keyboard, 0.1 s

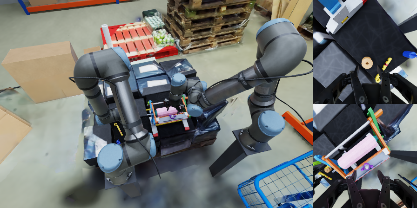R 110 887 614, 0 100 2, 91 1 -41, 70. L -248 1081 660, 0 100 0, -47 0 -88, 62. Camera 1146, -1 79 61, 100 1 0

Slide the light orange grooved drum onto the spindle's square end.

L> f1
